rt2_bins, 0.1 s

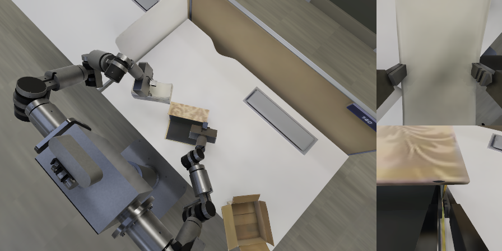R 520 -74 72, 63 39 -67, 53 -85 0, 3. L 410 221 265, 15 -22 -96, -80 -60 1, 66. Camera 216 -236 1354, 17 17 -97, 71 -71 0

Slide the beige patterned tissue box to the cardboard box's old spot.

0 124 146 128 127 127 132 255 128 128 128 128 128 128 173
